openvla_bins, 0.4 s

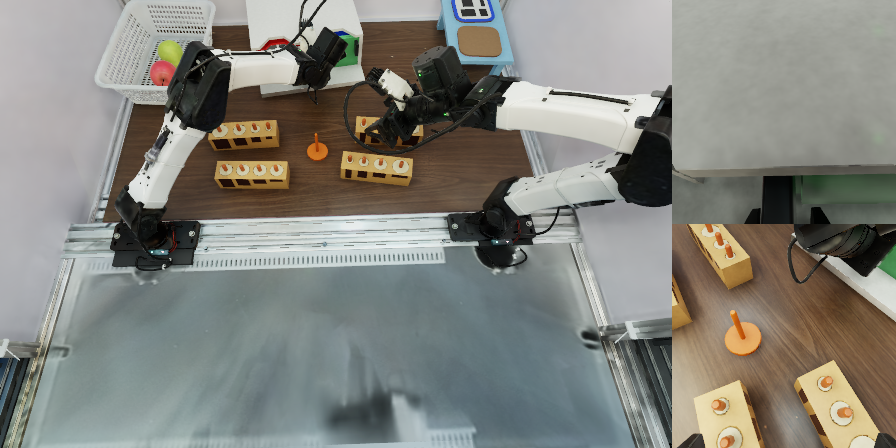R 99 -239 738, -63 -12 77, 51 -81 30, 86. L -84 -456 936, -21 -56 80, 98 -16 15, 23. Camera 746, 0 -39 -92

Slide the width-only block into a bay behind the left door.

158 115 158 116 130 85 220 130 141 100 128 129 127 87
